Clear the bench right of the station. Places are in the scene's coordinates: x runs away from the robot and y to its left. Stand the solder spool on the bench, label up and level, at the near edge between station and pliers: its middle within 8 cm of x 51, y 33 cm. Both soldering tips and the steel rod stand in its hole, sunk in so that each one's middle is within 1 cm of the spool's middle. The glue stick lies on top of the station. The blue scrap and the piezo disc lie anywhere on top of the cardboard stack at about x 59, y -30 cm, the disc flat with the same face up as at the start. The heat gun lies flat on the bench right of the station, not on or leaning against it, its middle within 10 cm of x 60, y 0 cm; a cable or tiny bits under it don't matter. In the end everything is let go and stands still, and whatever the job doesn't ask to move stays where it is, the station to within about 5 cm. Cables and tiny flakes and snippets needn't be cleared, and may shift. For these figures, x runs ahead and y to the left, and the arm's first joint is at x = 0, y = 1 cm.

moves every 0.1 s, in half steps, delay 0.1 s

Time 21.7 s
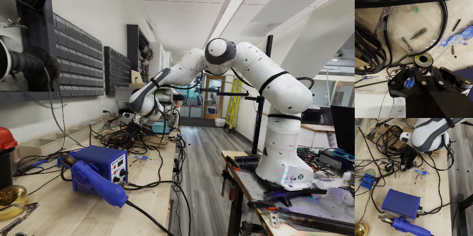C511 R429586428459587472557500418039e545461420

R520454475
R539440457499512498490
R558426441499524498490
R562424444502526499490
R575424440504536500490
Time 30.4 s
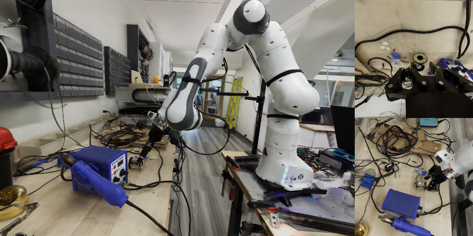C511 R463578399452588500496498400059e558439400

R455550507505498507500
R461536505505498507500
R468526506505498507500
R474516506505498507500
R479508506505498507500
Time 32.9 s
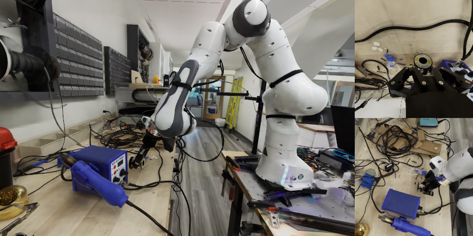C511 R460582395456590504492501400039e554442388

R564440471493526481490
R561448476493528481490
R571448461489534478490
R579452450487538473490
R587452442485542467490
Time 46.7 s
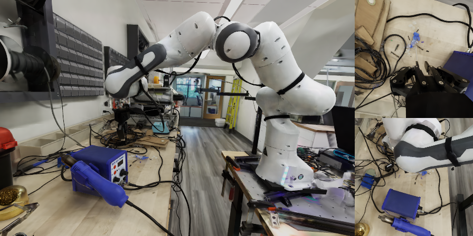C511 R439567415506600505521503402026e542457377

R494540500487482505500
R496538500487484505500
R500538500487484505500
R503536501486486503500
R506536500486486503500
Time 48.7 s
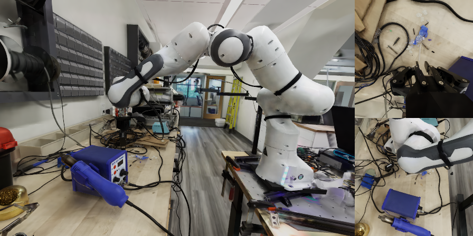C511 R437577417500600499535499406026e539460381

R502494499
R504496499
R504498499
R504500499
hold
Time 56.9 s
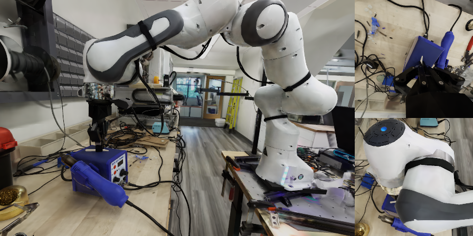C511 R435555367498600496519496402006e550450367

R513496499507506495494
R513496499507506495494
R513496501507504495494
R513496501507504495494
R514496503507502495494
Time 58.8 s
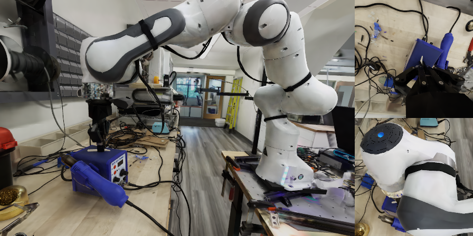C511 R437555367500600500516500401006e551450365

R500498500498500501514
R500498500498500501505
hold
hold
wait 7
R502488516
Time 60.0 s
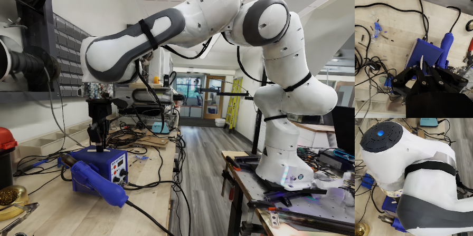C511 R437554367500600500516500401021e551449366

R503476535498502501500
R506480564498508501500
R512488586499512498500
R516498590499514498500
R519510591499516496500
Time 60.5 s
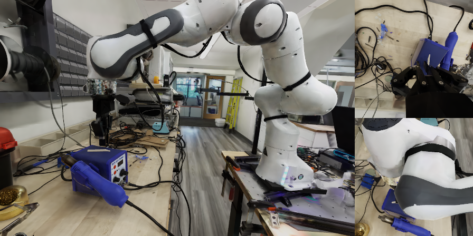C511 R436551377499600499513499401021e551448369

R520518589499516498500
R518522585499516498500
R516526584497516499494
R511528584498516501494
R508530585499516503495
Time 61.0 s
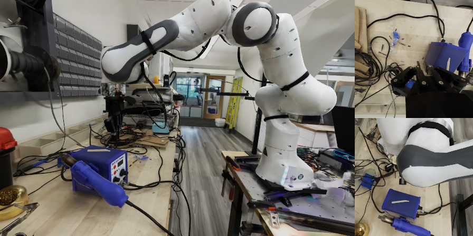C511 R439553394501600499503499400017e550448374

R506534586501516502500
R505538588501518502500
R502540587501516502500
R498546589501516502500
R497548591501516502500
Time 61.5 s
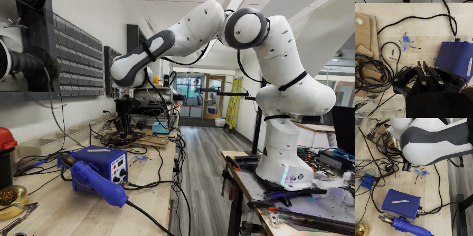C511 R441557411501600498492498400014e548448379

R496550589503516501500
R494552588503516501500
R491552587503516501500
R489552586503516503500
R485554583503516503500
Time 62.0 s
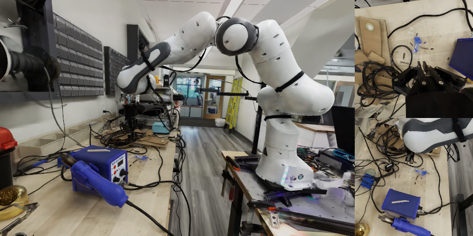C511 R444564428501600498482498402014e545452385

R483552578503514503500
R482550565503512501500
R480546553503510501500
R478536537501508502500
R478536526501506502500
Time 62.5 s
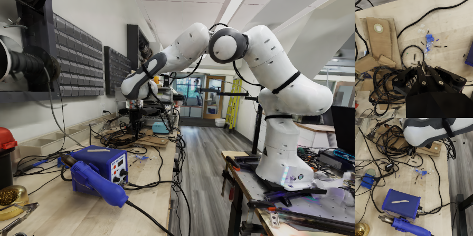C511 R445571441501600499474499404014e541456389

R478534520
R479534517501504502500
R481534516
R481532516501504504500
R481532516501506504500
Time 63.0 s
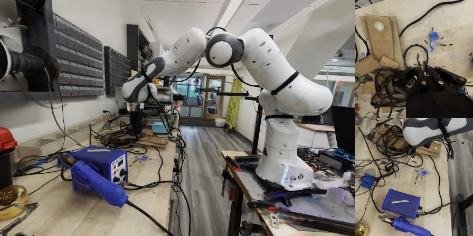C511 R445574444501600498471499404014e539459391

R482532515
R484528513
R482524509
R481520505
R480516504
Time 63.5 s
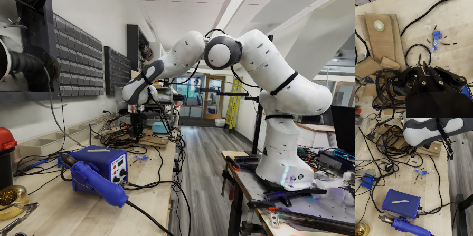C511 R445576446500600498470499405014e538461392

R482516503
R482516503
R486516503
R491512504
R494508502
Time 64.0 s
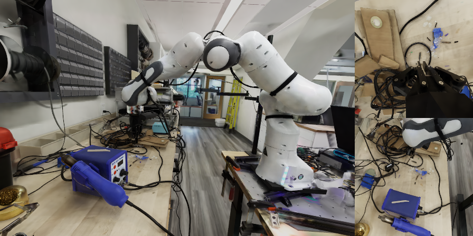C511 R443578446499600499470498405014e538462392

hold
hold
R500494500
R502494499
R504496499
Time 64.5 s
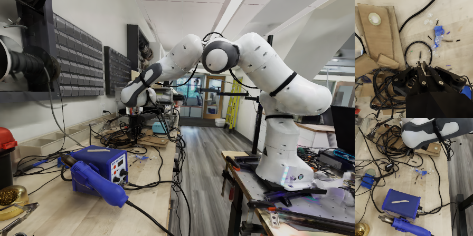C511 R442579447499600499470499405014e537464392

R504498499
R506498498
R506498498
R506498498
R506498498
R506498498
R506498498
R506498498
R506498498
R506498498
R506498498
R504498499
R503496497
R503496497
R503498497
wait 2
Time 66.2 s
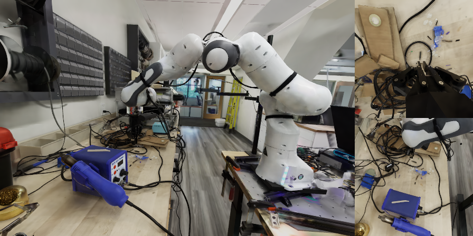C511 R442578447499600499469498405014e537463392

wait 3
R504512500501502497500
R510524498501504497500
R510524498
R510528498502506499500
R507528502503506501500
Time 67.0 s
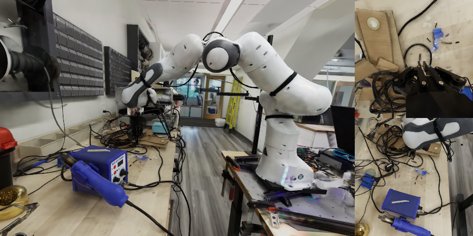C511 R444580446500600498468498405014e537463392

R503530503503506503500
R500526504503506503500
R495524504503504503500
R491524506504504505500
R488526507504504505500
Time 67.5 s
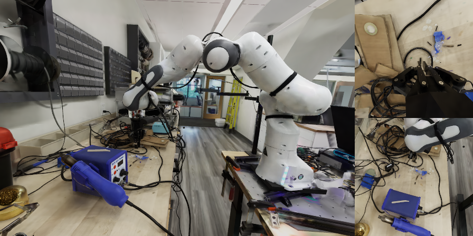C511 R447584445502600497466498406014e537463392

R486528508504504505500
R486528508504504505500
R485524510504502505500
R485520510
R485518510
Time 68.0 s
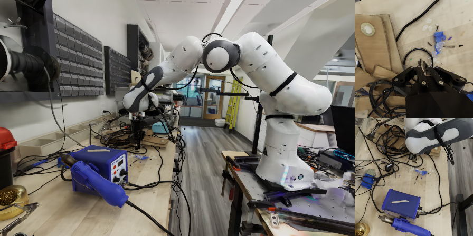C511 R447585444502600498466499406014e537463392

R485516510
R485516510
R487514510
R490512506
R491506504
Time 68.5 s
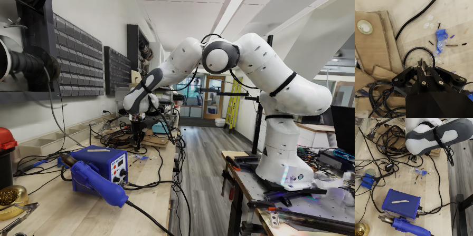C511 R446587445500600499465499406014e536464392

R490500502
R492496501
R494494502
R499496503
R503498503
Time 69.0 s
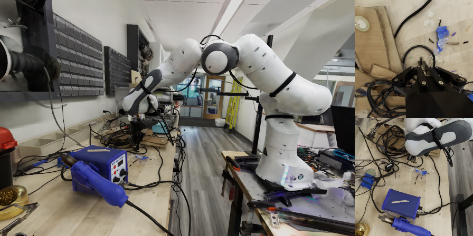C511 R445588445499600499465499406014e536466392

R505500502
R504502500
R504500499
R504500499
hold
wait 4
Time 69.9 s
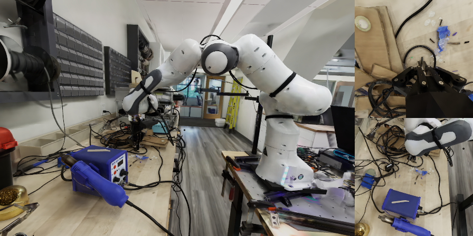C511 R445588446499600500465500406014e536466392

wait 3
R499504498
R499510496
R499512496
R499516496
R499514496
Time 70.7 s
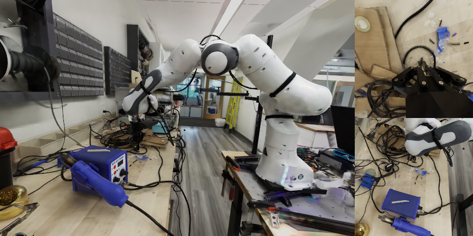C511 R445588446500600499465499406014e536466392

R497512499
R498508501
R499504503
R503504501
R504504500
R510504498
R514504497
R519504495
R523504493
R527502492
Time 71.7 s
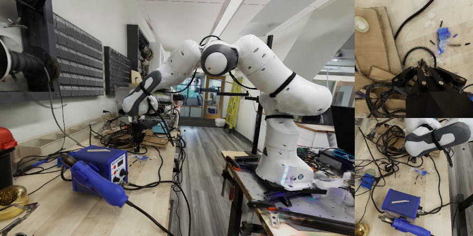C511 R446589445500600499465499406014e536466391

R530500488
R530500488
R530500488
R526504490
R522508491
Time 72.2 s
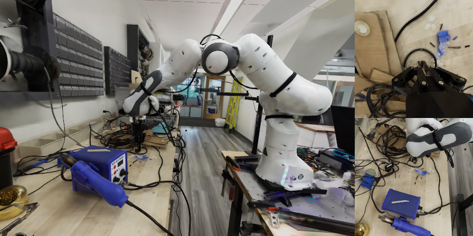C511 R448590445501600499465499406014e536465391

R520510492
R520512492
R520514492
R520514492
R520514492
R520514492
R520514492501502502486
R520514492501502502486
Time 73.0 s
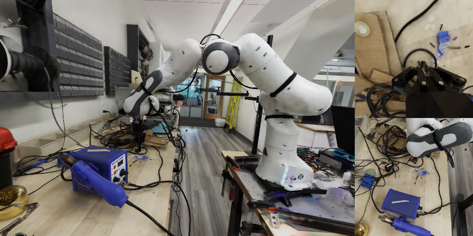C511 R448590445500600499465499406013e536465391

R520514492501502502488
R519514488499500503495
R519514488498500501495
R519514488498500501495
R517514489
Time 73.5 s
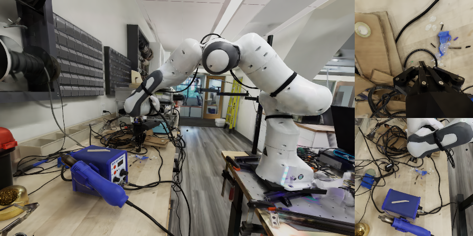C511 R448590445499600500465500406006e536465390

R517514489
R517514489
R517514489
R517514489
R517514489
R517514489
R517514489
R517514489
R517514489
R517514489
R517514489
R517506489
R517498489
R517484489
R517470489
R521448472498502501495
R526428457500504500495
R539424435499514498495
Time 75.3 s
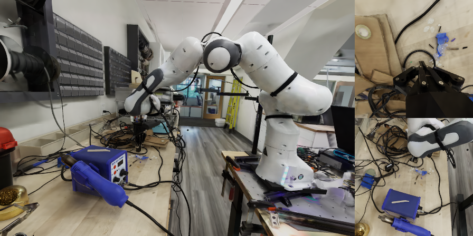C511 R449588444499600499465499406006e538462389

R550428420499524496495
R562438411499530492495
R559454432499524492495
R560462434498526490495
R562464433498528490495
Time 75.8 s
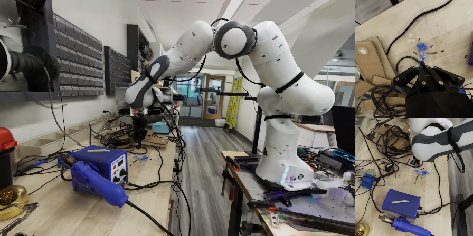C511 R452578430499600498455497411006e544453382

R563462426497532488495
R555464438498526490495
R553464432496526489495
R554464429495528487495
R558464424494530485495
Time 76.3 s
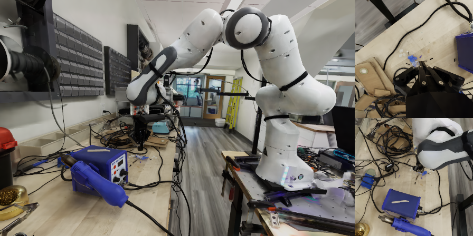C511 R459575417503600494442497419006e549447377

R549468440496524489495
R549468433496524489495
R550468431492526486495
R555466421490530485495
R544470438493526488495
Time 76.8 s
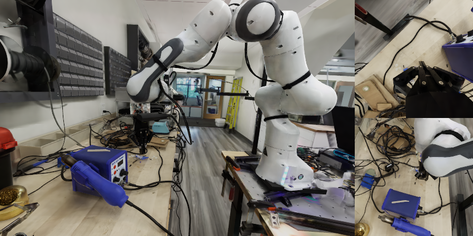C511 R465572403508599488430497429006e554443375

R544470431491526488495
R544470425488528485495
R546470413483530485495
R537474430485526489495
R535474424483526489495
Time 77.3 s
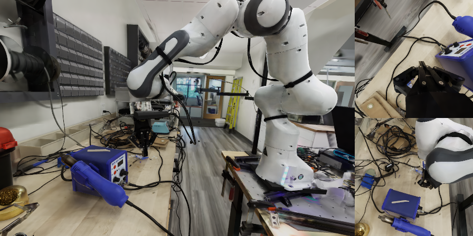C511 R470569390514597480421499439006e558440373

R536474417482528488495
R539474407480530486495
R538472399477532485495
R537472397474532484495
R537472404475532486495
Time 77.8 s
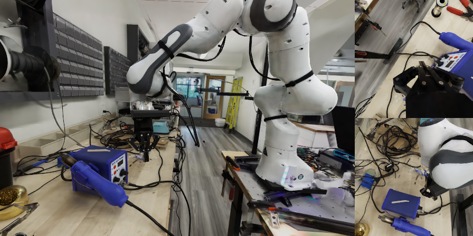C511 R475567374517593467412498452006e560438373

R536472404473530485495
R536474404471530486495
R533474410471528488495
R531474410471528488495
R531474408469530486495
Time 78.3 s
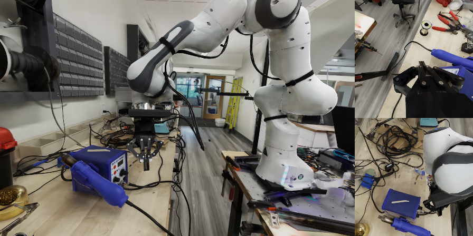C511 R479566356516584449406497466006e562437373

R528474418469528486495
R528476418467526487495
R525476417465526488495
R523476427468524491495
R523478422467522492495
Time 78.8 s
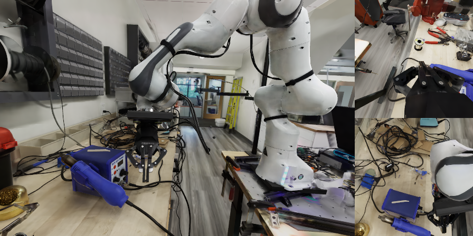C511 R482564339511571431402498482006e563437373

R522478418463522493495
R520480430467518493495
R519486428465518494495
R518490424462518496495
R516494436466516496495
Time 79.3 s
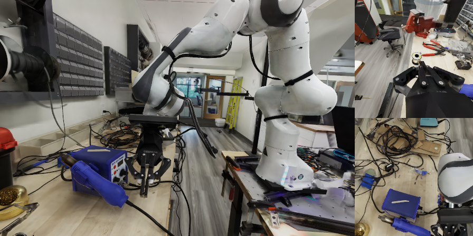C511 R484562323503555416400498495006e562437372

R515504438468514495495
R510506442471512496495
R506506444471512496495
R504506455475510497495
R506512465481506497495
